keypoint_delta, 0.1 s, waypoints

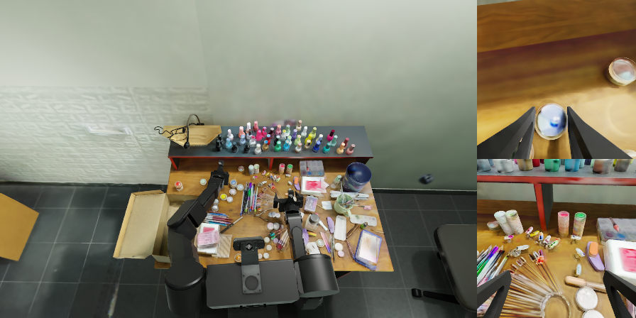R 216 1279 571, -7 37 93, 100 1 7, 99. L -118 1374 745, 15 69 71, 98 0 -20, 34. Camera 1403, -2 85 52, 100 2 0

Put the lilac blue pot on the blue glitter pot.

L523456490485496507508496501
